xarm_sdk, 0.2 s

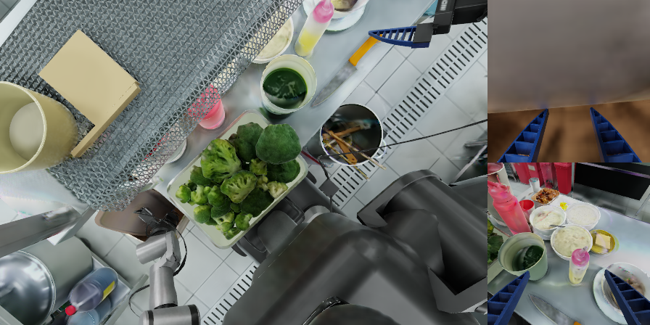R 240 -511 297, 72 40 -57, 49 -87 1, 102. L 302 291 -286, 20 5 -98, 11 -99 -2, 55. Camera 247 -113 760, -2 1 -100, -74 -67 1
right.set_servo_cartesian([239.5, -510.7, 296.8, 178.6, -55.0, 30.7])
right.set_gripper_position(850)
left.set_servo_cartesian([302.3, 291.1, -286.2, -178.6, -12.0, 6.0])
left.set_gripper_position(457)

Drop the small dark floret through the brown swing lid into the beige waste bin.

left.set_servo_cartesian([302.1, 290.7, -286.3, -178.8, -11.9, 6.0])
left.set_gripper_position(462)
